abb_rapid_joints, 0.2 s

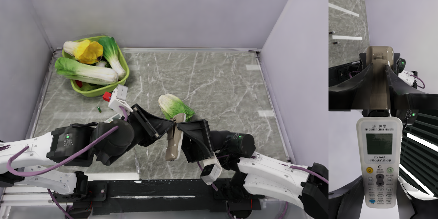R joints 52 52 20 76 -48 -69, 78 -40 394, -28 84 46, -11 -51 86, 49. L joints -89 64 81 -39 -44 -81, 97 -12 411, 71 -65 -26, -10 -47 88, 22. Camera -186 11 961, 51 -3 -86, -2 -100 3
T_ROB_R: MoveAbsJ [51.5,52.1,19.6,75.9,-47.6,-69.3], vmax, fine, tool0;
T_ROB_R: g_MoveTo 49.0;
T_ROB_L: MoveAbsJ [-89.2,63.9,80.9,-39.1,-43.7,-81.4], vmax, fine, tool0;
T_ROB_L: g_MoveTo 21.5;

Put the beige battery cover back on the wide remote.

T_ROB_R: g_MoveTo 6.0;
T_ROB_L: MoveAbsJ [-89.3,64.3,80.8,-38.9,-43.5,-81.5], vmax, fine, tool0;
T_ROB_L: g_MoveTo 11.2;
